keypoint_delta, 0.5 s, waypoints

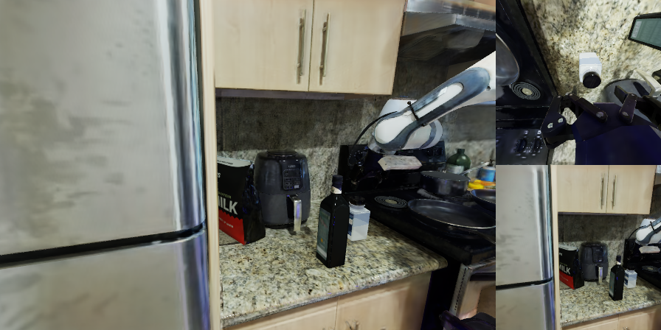R 451 270 787, -8 95 30, -98 -2 -21, 88. Camera 439, 0 22 98, 100 0 0

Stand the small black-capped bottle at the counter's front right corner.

R494561522502499500502501501
